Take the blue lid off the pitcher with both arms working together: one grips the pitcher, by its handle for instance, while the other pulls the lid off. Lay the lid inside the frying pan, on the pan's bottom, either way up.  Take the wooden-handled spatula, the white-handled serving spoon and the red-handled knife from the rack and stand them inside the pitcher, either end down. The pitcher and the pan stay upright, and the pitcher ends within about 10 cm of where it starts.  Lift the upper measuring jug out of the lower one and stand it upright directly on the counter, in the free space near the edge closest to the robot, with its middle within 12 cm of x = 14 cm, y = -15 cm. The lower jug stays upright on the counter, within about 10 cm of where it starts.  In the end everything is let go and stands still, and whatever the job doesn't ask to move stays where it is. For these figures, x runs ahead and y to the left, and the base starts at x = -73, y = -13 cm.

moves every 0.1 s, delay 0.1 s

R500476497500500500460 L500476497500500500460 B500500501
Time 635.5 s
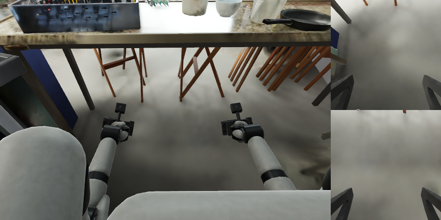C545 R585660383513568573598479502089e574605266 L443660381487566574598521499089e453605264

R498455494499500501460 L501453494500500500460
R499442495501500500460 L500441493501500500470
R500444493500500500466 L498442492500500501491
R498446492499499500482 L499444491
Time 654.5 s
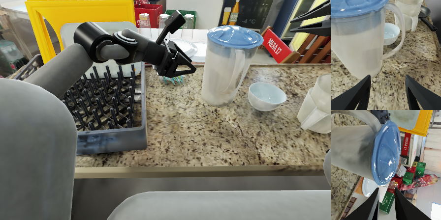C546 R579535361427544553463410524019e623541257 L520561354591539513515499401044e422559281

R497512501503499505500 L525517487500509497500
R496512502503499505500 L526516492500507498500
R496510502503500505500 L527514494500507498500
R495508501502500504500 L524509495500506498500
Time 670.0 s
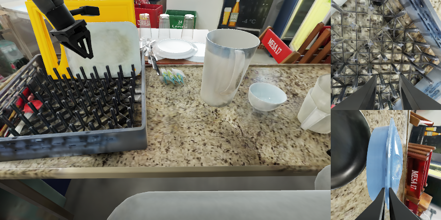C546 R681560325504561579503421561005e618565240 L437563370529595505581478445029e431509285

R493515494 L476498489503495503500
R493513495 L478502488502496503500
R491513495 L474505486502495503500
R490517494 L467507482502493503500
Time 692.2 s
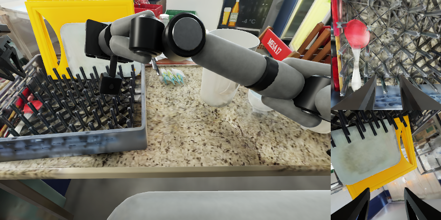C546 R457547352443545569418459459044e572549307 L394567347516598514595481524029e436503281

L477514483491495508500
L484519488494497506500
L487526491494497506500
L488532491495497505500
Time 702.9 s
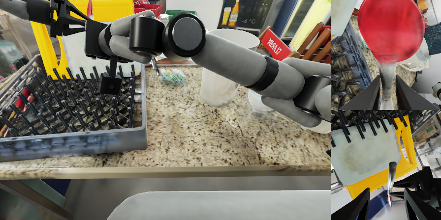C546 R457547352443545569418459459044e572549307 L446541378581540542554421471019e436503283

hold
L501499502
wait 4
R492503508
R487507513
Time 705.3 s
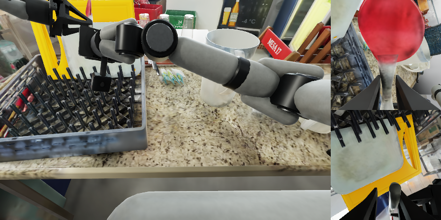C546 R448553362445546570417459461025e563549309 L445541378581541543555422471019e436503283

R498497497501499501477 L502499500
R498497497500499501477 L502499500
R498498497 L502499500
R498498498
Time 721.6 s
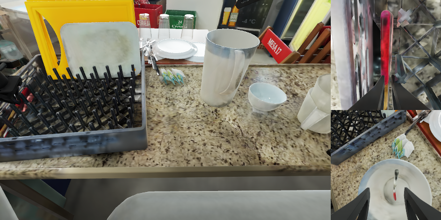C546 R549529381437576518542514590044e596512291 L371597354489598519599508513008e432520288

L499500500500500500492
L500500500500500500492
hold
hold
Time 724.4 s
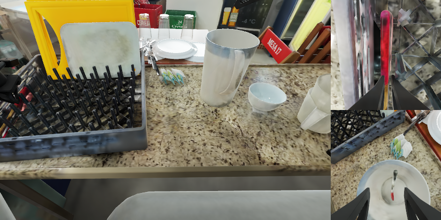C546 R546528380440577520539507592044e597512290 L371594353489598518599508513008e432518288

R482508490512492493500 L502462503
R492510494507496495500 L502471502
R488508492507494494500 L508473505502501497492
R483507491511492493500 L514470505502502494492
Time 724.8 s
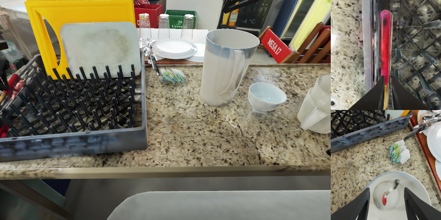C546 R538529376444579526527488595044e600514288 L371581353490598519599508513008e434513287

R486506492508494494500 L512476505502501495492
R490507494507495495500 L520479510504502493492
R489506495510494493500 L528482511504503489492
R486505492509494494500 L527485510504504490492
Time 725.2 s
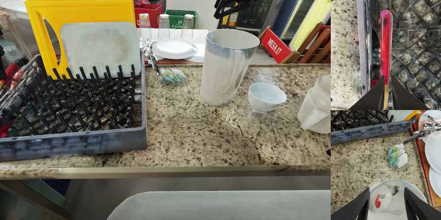C546 R532531373448580530516474595044e601514287 L376572355498598522599499512008e436509286

R486505492508494495500 L528483511505504490492e494491490
R487505494510494494500 L533483512506504488492
R487507493509494494500 L527484509505503488492
R486507492509494494500 L527485508505503488492
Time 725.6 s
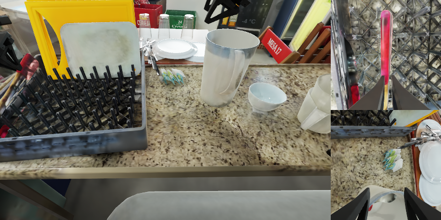C546 R525532370451580536504461592044e602514286 L388566360514595528598483506008e434506283

R486506493510493493500 L532484511505503487492
R486505493509493494500 L532483511505503488492
R485503493509494495500 L531483511505504488492
R484503492510493494500 L535483512506505486492
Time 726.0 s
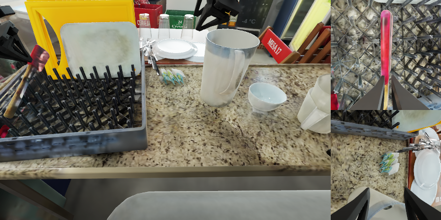C546 R519535367455579541492450586044e602515286 L399561363530589533595468502008e434504282

R484505491509493494500 L531484510505504488492
R484502492510493494500 L532483511505504488492
R482501492511493494500 L533482511506504487492
R482501491509493495500 L532483510506504487492
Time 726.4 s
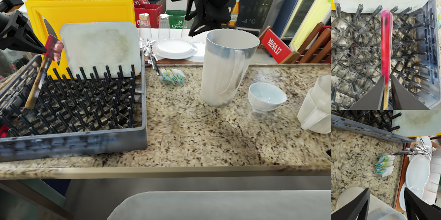C546 R514538364458577548479440578044e602515286 L411555367546580538588453494008e434503282

R481501491509492495500 L531483510505504488492
R481501492511492494500 L531482510505503487492
R481502490509493495500 L531484510505504488492
R481500490510492495500 L531484510505504488492
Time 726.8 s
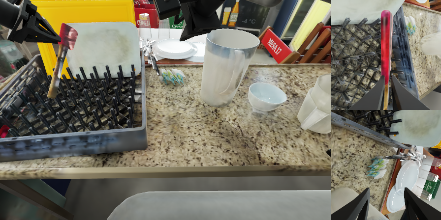C546 R507539361459574553466434567044e600514286 L423549371560569541578439486008e434502281

R481500491511492494500e493489499 L533483511505504487492
R481502490509493495500e493488499 L531485510505504488492
R480499490511492494500 L532486509505504488492e496504501
R478499491513491493500 L533485510505504487492
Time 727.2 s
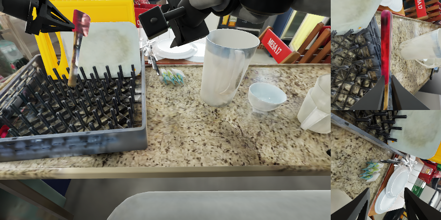C546 R500541358460570559455429554044e598511286 L435541375572554543566429478008e434502281

R481502489508492495500 L523489508504503490492
R479501489509491495500 L515492506503502494492
R477501489513490493500 L515492506503502494492
R471504485514488492500e483485502 L511493505503502496492
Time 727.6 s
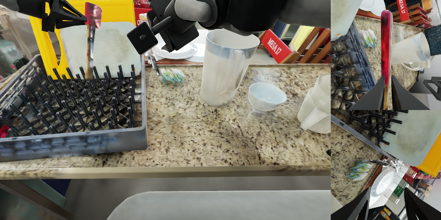C546 R493542355459565564442427537044e594509287 L443537377580543542556422473008e433503282

R470502484514488492500e482483502 L506498504
R472498487515489492500 L503499503
R474500489515489492500 L503498503
R474503488514489492500 L503498502
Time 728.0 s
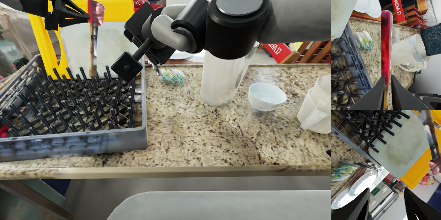C546 R482544348456557570429430512044e588504289 L445536378581541542554421472008e434504282

R473503488514489492500 L503498502
R472502487514489492500
R473502487514489492500
R475501488513489492500
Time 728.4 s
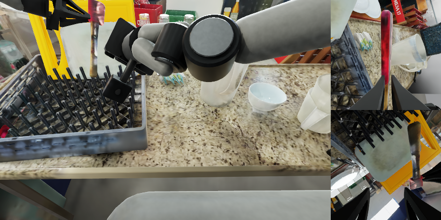C546 R472547343452549573421440488044e580501291 L445536378581541542554421471008e434504282

R479501490511491494500e479488500
R482501492509493495500e482489499
R489500495505496497500
R492498496504497498500
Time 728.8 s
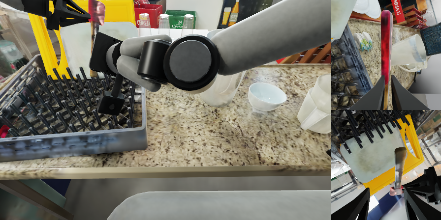C546 R464548340448543574418450471044e572497291 L445536378581540542554421471008e434504282

R493500497505497498500
R491501496505496498500
R492500496504497498500
R493499497504497498500
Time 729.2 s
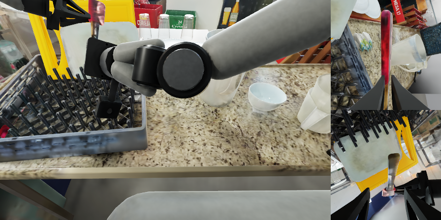C546 R462549338446540574418455465044e569496291 L445536378581540542554421470008e434504282

R493500496504497498500
R493501497503497499500
R496500498
R498499499
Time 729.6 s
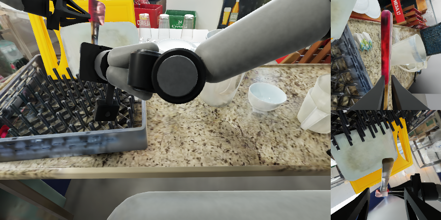C546 R459549337444538574418459460044e567495291 L445536378581540542554421470008e434504282

hold
hold
hold
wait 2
R494503508
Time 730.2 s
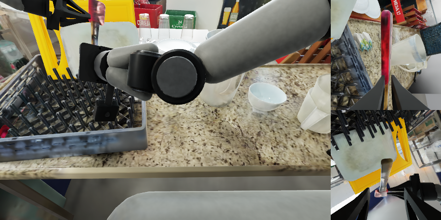C546 R459549337444538574418459459044e566495291 L445536378581540542554421470008e434504282

R489507515
R490507513
R491508508
R492506507
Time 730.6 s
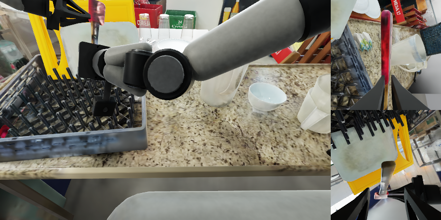C546 R456551342445537575418459459044e563497293 L445536378581540542554421470008e434504282

R493505508
R493504506
R494504504
R495503504
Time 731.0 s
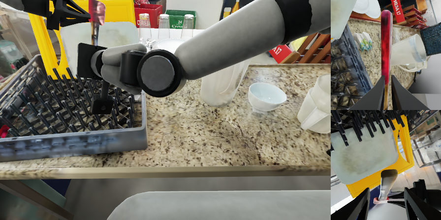C546 R454553345445537574418460459044e560499295 L445536378581540542554421470008e434504282

R495503504
R495503505
R496503502
R497501500
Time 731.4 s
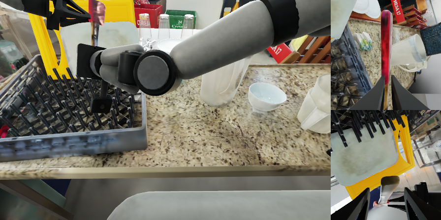C546 R452554347445537574418460459044e559500296 L445536378581540542554421470008e434504282

R498500500
R498500500500500500460
R499501500499500500460
R500501500499500500471
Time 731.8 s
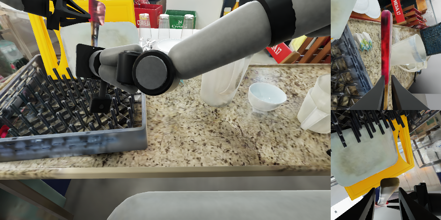C546 R452554348445537575418460460024e559501297 L445536378581540542554422470008e434504282

R498498498500499500483
R497497498501499500484
R498497499500499500484
R498498499500499500484
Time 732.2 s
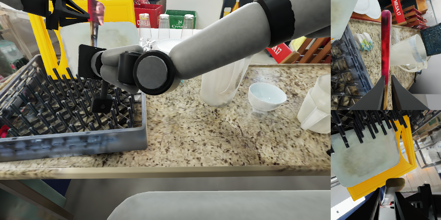C546 R452555348445538575418460460017e559501297 L445536378581540543555422470008e434504282

R498498499
R498498498
R498498499
R498499499
R498499499
R498498499
R498498499
R498499499
R499499499
R499499499
R498499499
R498499499
R499499499
R498499498
R499499499 L502500500500500500531
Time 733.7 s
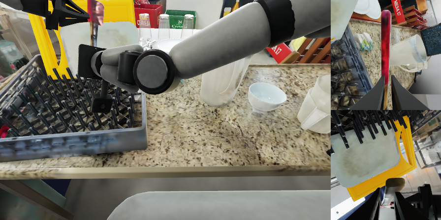C546 R452555348445538574418460460017e559501297 L445536378581540543555422470008e434504282

R499499499 L502500500500500500531
R499500499500500500485 L500500500500500500523
R506505503499502499486 L494501500500499501505
R506503503499502499486 L495500500
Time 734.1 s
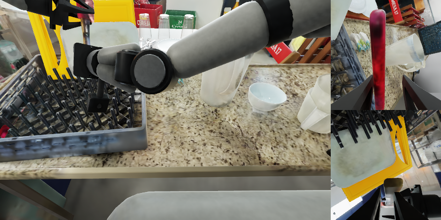C546 R450553347443537573419459458016e558501297 L447536378582539541553421469036e434504283

R505502503 L497500500
R503501502
R503501502 L495497498
R502500501 L491495496
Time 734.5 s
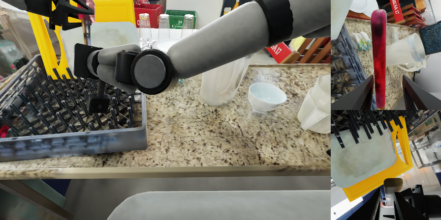C546 R451554347443537574419459458016e559501297 L447536378582540541553421469037e434504283

R503498501499501501490 L482494491499499501500
R504496501498501502490 L475494487498498503500
R511491503495504504490 L471501483496497507493
R516484506493506507490 L470507480495497511493
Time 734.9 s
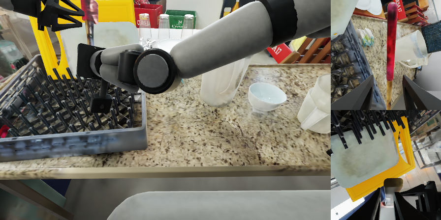C546 R453553348445539574418457461016e560501297 L440536375580543541556422472036e433503281

R512488505495504505490 L481504486496498507500
R516489506494505506490 L485506486496499508500
R519484505491506509490 L481514482494498512500
R517483506492506508490 L481512483494498511500
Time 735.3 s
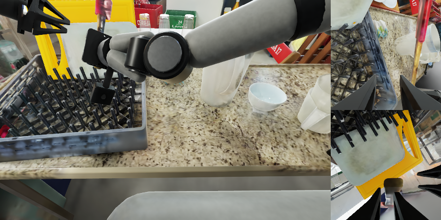C546 R458548349446541574420447471016e567501296 L431540368573556540567429478030e431501277

R520484508492507507490 L478510483494497511500
R521483505490507509490 L478514481493497513500
R518484506492505507490 L482512484495498511500
R520487508492506507490 L479511483495498511500
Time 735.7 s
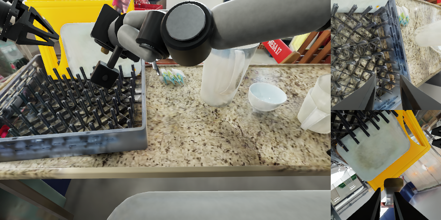C546 R466541352448544573425436485016e575501294 L423547361561570536578439486030e429500273

R522485506490507508490 L476514480493497514500
R518485505492506507490 L481512484494497512500
R520485507492507507490 L481511484495498511500
R521485505490507509490 L478514481494498513500
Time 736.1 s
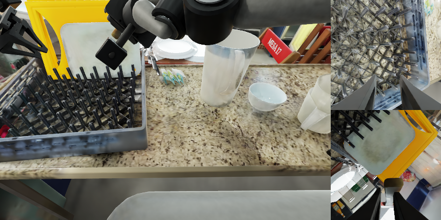C546 R474535354450548572431428500015e582502291 L415553355548582532587452493030e428499269

R518484506493506508490 L480512483495497512500
R520485507492507507490 L479511483494497512500
R521484505489507508490 L478513480493498513500
R518483506493506507490 L482512483494498511500
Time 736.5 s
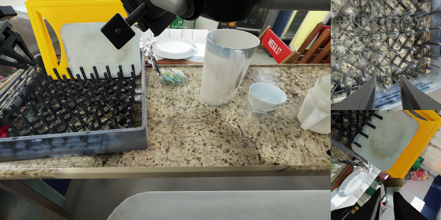C546 R481529356451552570440422516015e588503289 L407559348532591525594467499030e427498266

R520486507493506507490 L480511483495497511500
R521486505490507509490 L476513480494497513500
R519484507492506507490 L481512483494498510500
R519485507492506507490 L481511483494498511500
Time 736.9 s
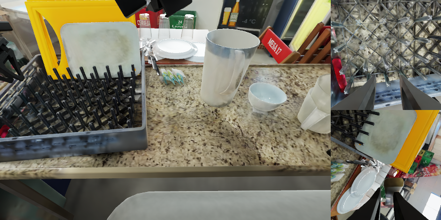C546 R489522358451555568451418530015e593503286 L398565341515597518599484504030e426499263

R521485507490507509490 L478515480493497514500
R520485507493507507490 L482513482494497511500
R522485509492508507490 L481512482494498510500e502499498
R522483508490508509490 L478515479493498513500e502499499
